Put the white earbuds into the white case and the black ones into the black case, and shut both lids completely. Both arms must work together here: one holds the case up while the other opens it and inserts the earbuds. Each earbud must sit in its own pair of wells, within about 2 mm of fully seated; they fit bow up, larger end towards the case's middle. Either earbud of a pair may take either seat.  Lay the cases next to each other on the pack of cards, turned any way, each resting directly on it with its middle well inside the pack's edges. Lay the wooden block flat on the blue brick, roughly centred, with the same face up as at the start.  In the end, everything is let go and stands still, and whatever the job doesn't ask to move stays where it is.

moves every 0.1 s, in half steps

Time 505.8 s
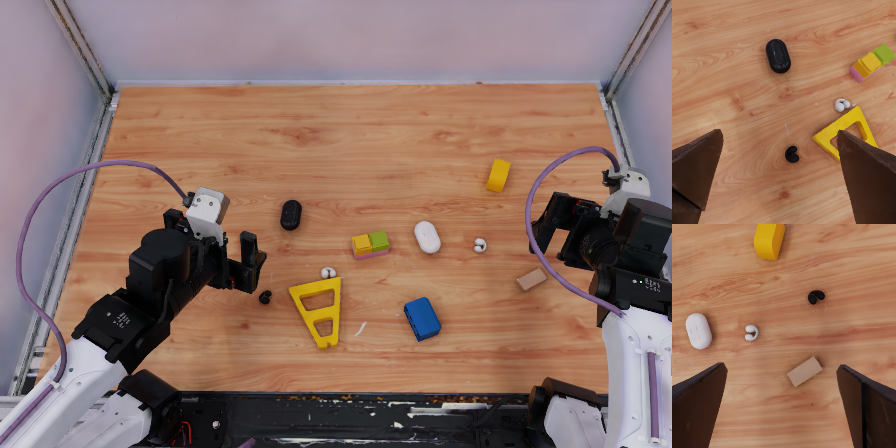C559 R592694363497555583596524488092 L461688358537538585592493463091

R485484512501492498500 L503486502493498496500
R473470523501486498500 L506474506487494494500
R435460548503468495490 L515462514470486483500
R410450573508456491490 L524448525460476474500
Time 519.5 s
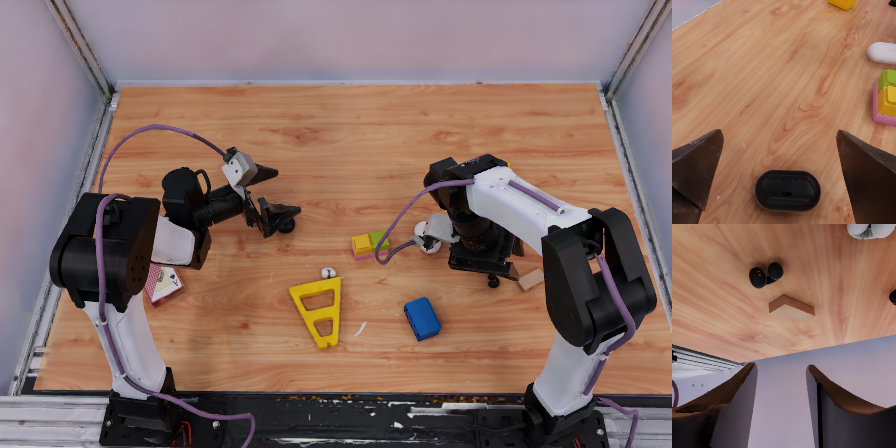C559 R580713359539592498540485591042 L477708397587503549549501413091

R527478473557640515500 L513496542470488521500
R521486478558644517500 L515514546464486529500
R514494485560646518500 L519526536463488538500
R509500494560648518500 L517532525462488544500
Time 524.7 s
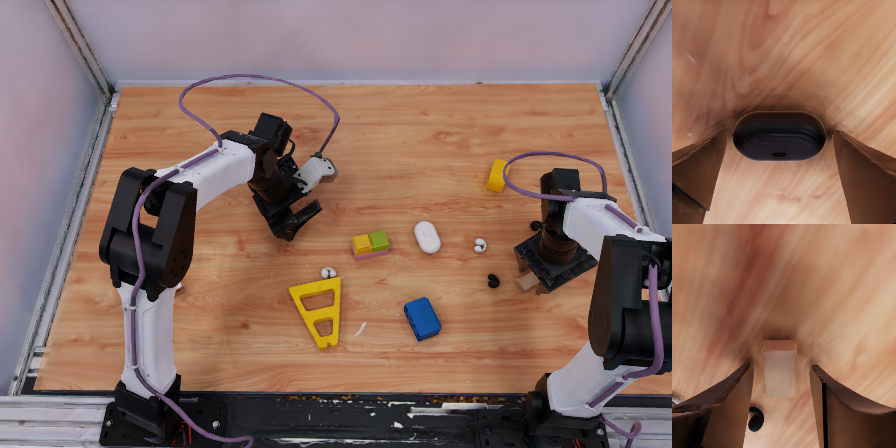C559 R590731356523597509543498410048 L473730392534593516545499411085

hold
R500502500500500500460
R500502500500500500460
R501502498498500499464
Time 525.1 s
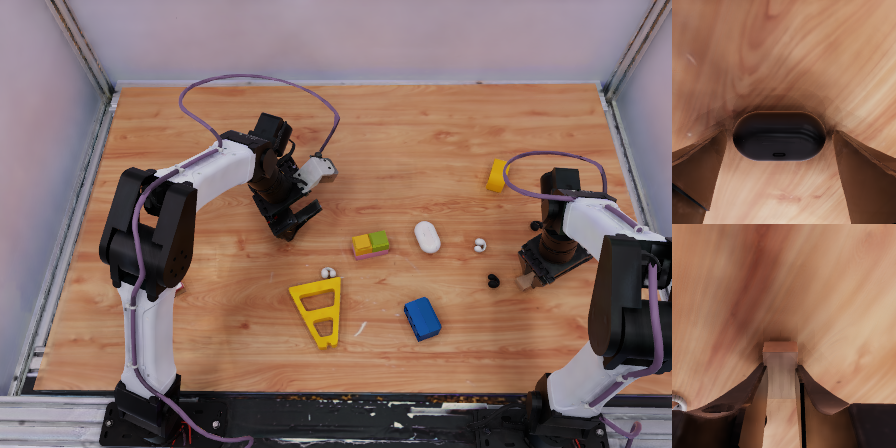C559 R590731357523597510543499410023 L473730392534593516545499410085

R501500496498500499478
R501500496498500499478
R501500496498500499478
R501466496
R501432496
R494408498498496499490
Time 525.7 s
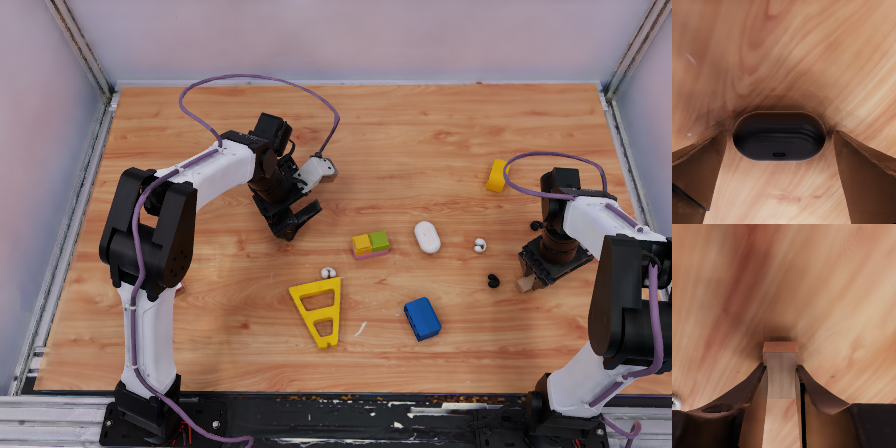C559 R590730355523597506543496410024 L473730392534593516545499410085

R489388510504492498490
R455394507508470498490
R425408499506450499490
R382428480502420501490
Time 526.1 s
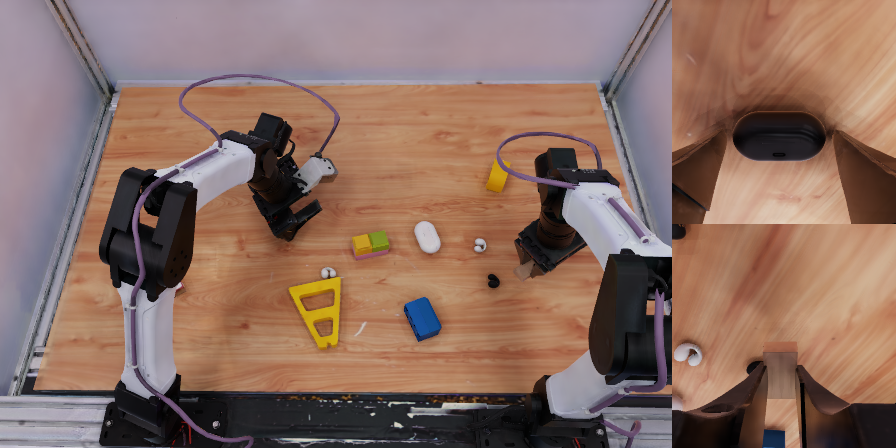C559 R584718356522597510553496416024 L473730392534593516545499410085

R362438474502402501490
R353446462505390503490
R351452453507384504490
R357462440507380507490
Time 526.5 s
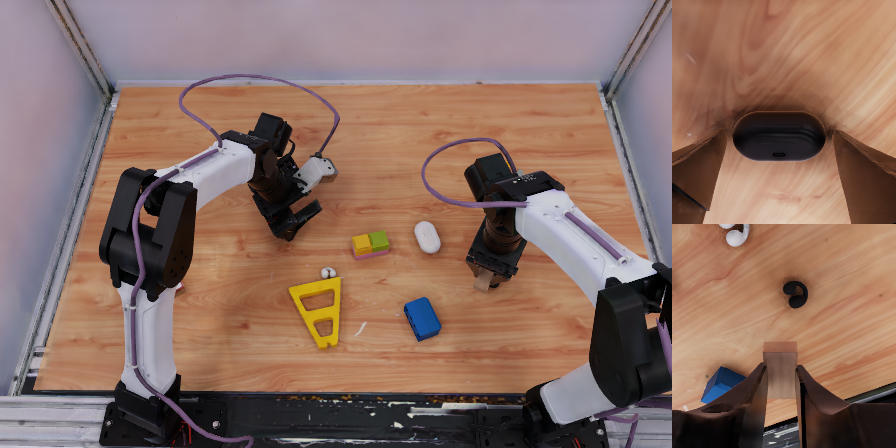C559 R563714351514597519589496454024 L473730392534593516545499410085

R364472426506378506490
R386486419504388505490
R401494417504396505490
R428502439506418506490
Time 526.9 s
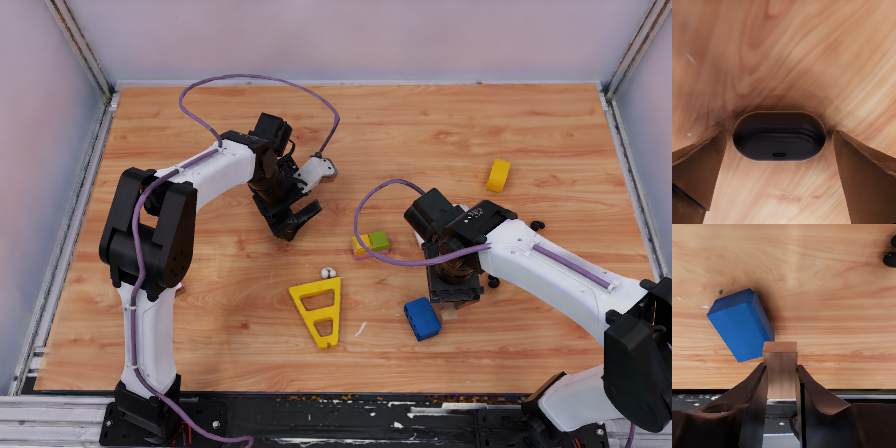C559 R547714339503598521600495508024 L473730392534593516545499410085

R443508456506436509490
R463500480508460510490
R474492495508474510490
R480484506510484511490
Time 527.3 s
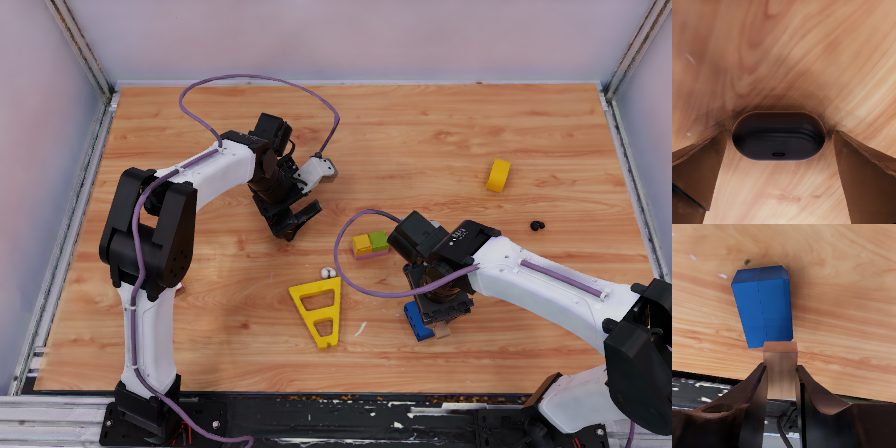C559 R544717335499598520596495526024 L473730392534593516545499410085

R481482504508488510490
R482482502508490510490
R484482502506492509490
R486484503506492509490
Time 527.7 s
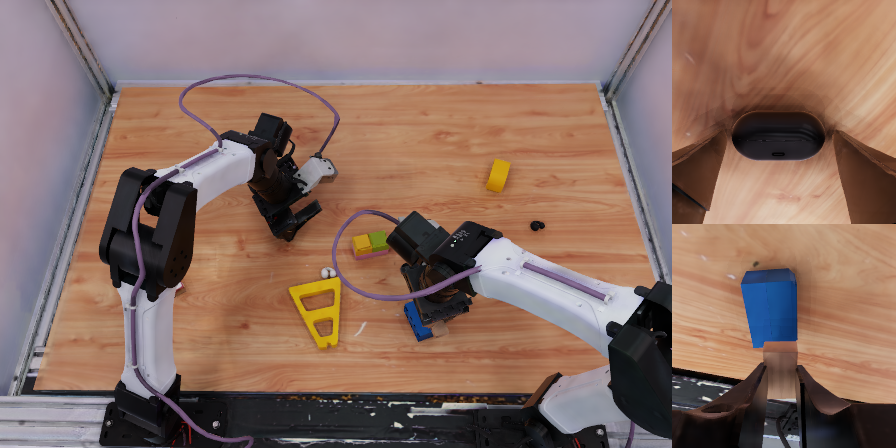C559 R542716335497597522596497529024 L473730392534593516545499410085

R491488503505496508490
R493494503
R497498501
hold
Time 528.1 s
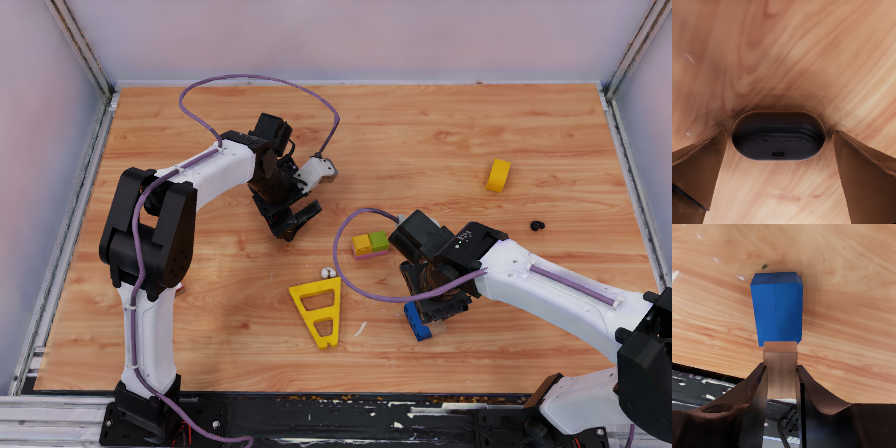C559 R541715336493597523595499530024 L473730392534593516545499410085

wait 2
R494510513498498499490
R489520524
R486526532
R487522527
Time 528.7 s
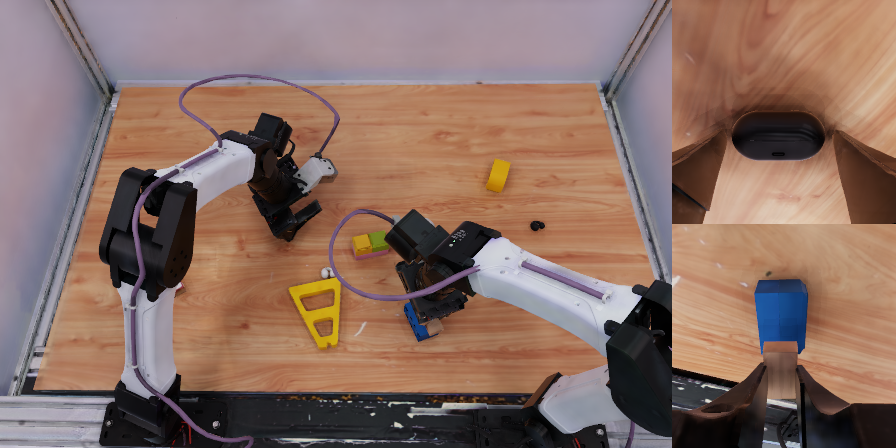C559 R540717337493597522595499532024 L473730392534593516545499410085

R490520527500498500490
R491516525
R491518525
R493522522
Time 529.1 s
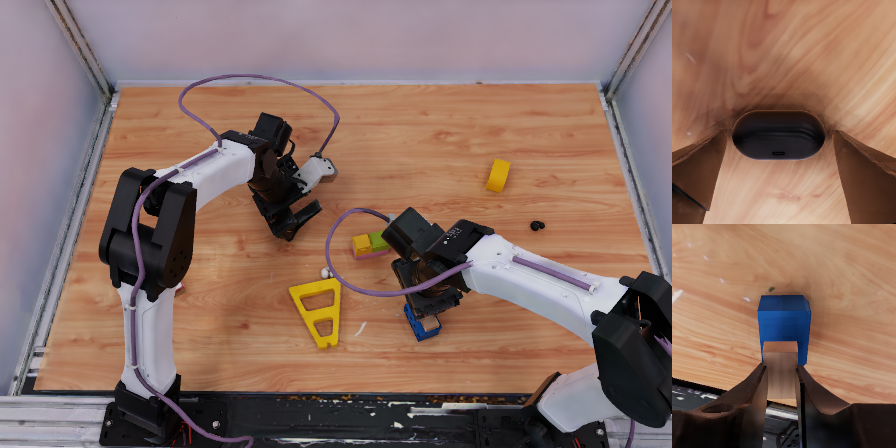C559 R539719340492597523594500534024 L473730392534593516545499410085

R496520517
R500520512
R502524508
R504526505
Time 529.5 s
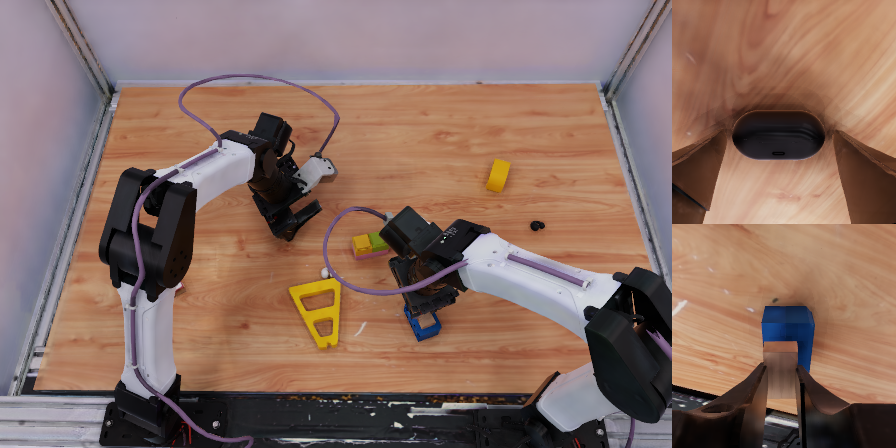C559 R538720341491597524594500534024 L473730392534593516545499410085

R508526503
R508522503496502495490
R508518503
R508516503
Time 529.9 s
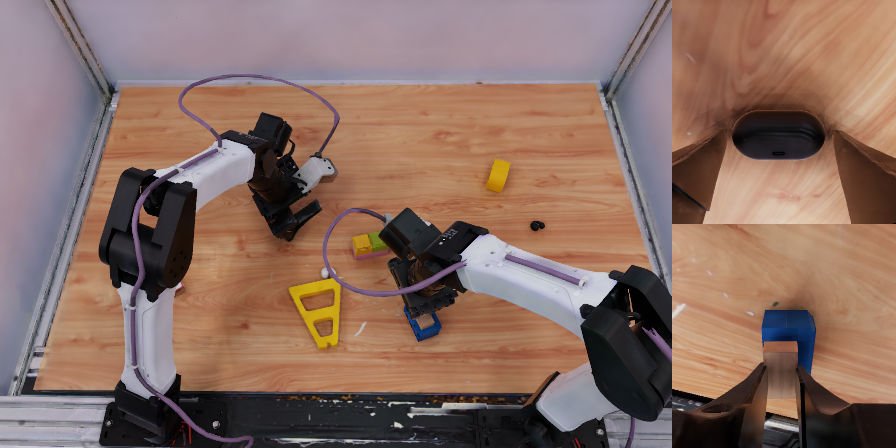C559 R537721341491597524594500534024 L473730392534593516545499410085

R509516501496502495490
R510516499496504495490
R510514499496502495490
R507510500
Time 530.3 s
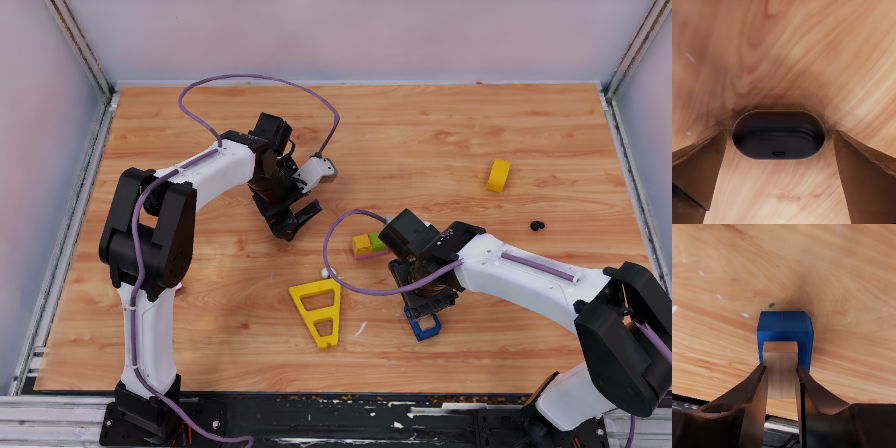C559 R538723341493597523594499534024 L473730392534593516545499410085

R502504501
hold
hold
hold
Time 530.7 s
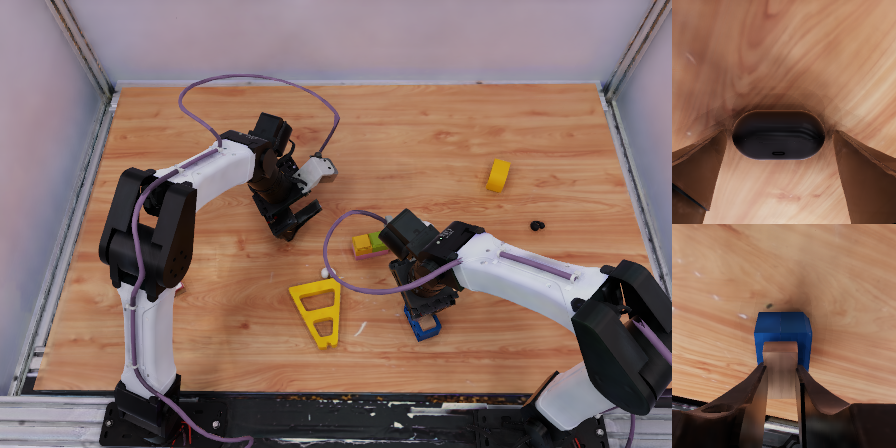C559 R538723341493597522594499533024 L473730392534593516545499410085

R500498500500500500524 L500500500499500502460
R500496500502500501524 L502500501500500500460
R500496500502500501522 L500500500500500500460
L501500503500500500460
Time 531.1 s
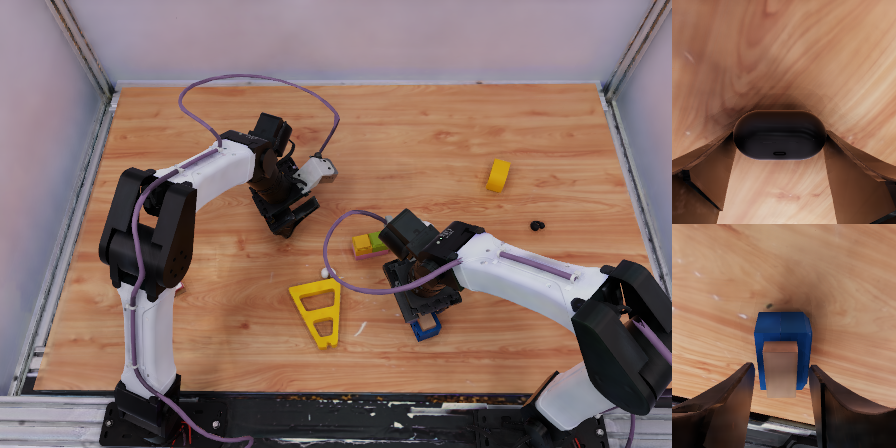C559 R538723341493597522594499533046 L473730392534593516545499410068

R500462500 L501500503500500500460
R500428500 L501500503500500500460
R494402506501500506500 L501464503
R481384514504500512500 L501428503
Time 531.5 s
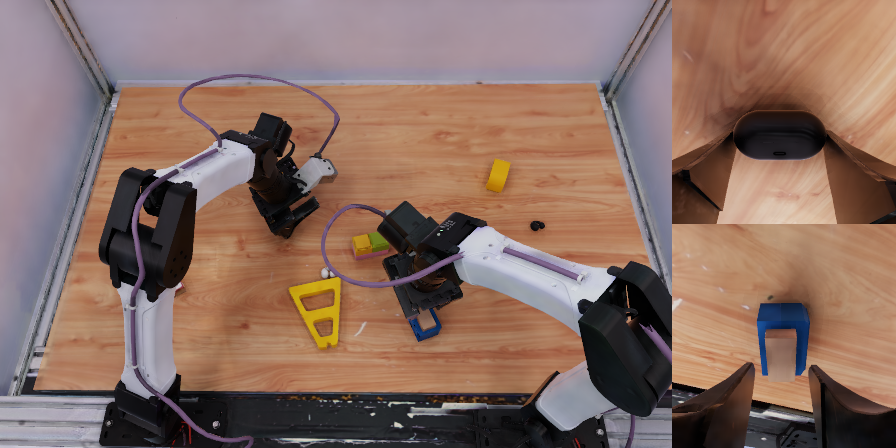C559 R538717342493597522594499533046 L472729391533593515545498410068

R456402531507498533494 L511406509503498495490
R435426541507496552494 L520392520510496488490
R411436564513488575485 L546404532519490467490
R383426588523482596489 L572426540522484448490
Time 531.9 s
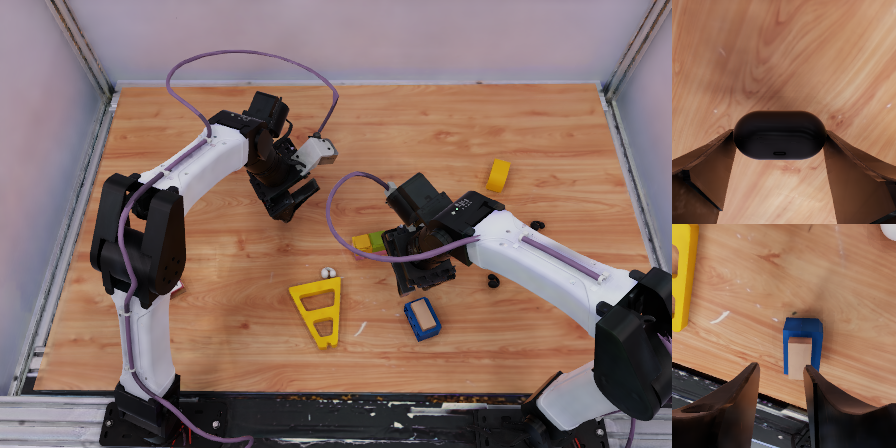C559 R531710349474593525593517532034 L475716394538590520546501411068

R375404600539470609484 L597434549525480428490
R381390599549460611491 L613438554531482415490
R401370586561450604485 L616426549531488408490
R416352577572446599491 L617406548535494406490
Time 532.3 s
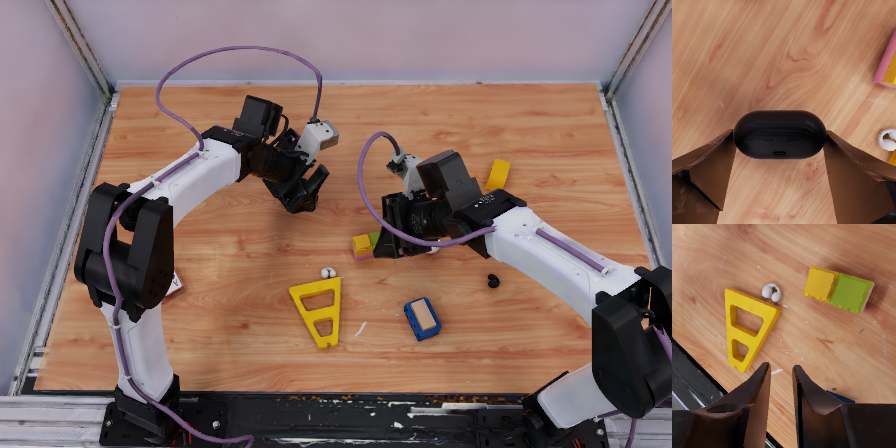C559 R518703364434568533574550545017 L487712397561572532552493415068

R441342554581440591488 L609382535536502404490
R461340534590436582494 L600366522538510405490
R483348508597432571489 L585358494537520410490
R500352488604430560494 L573354476538526413490
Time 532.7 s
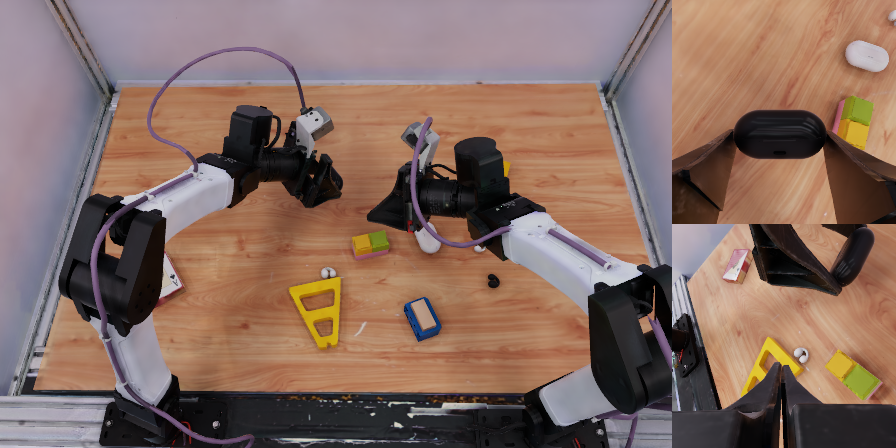C559 R513689373410528532542552575001 L499701397584540538547483413068

R509374468604432546500 L557356449538534420490
R518396454599436536500 L546358430539540425490
R509424449586446522500 L531364405540546435490
R504448450574454515500 L520370389541548441490
